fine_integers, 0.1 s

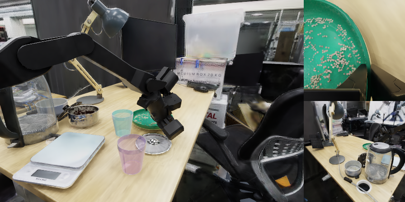R 604 -195 26, 63 -5 -78, -48 -81 -33, 1. Camera 76 -378 316, 86 39 -33, 43 -90 3
60365,-19510,2640,-26779,8855,-9645,103

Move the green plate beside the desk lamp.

60546,-19526,2272,-26754,8791,-9759,0
